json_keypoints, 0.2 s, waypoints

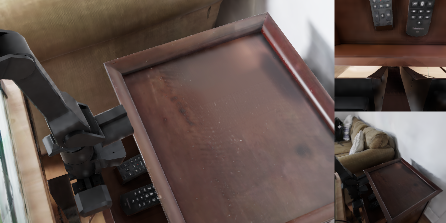R 193 31 202, -3 0 -100, 4 -100 0, 22. Camera 236 -339 1013, 18 50 -85, 94 -34 0
{"arm": {"points": [196.0, 31.0, 321.8, 191.8, 52.1, 201.9, 193.6, 10.5, 201.7]}}

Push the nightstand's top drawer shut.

{"arm": {"points": [201.6, 30.0, 320.7, 207.9, 51.3, 201.0, 209.4, 9.9, 200.9]}}
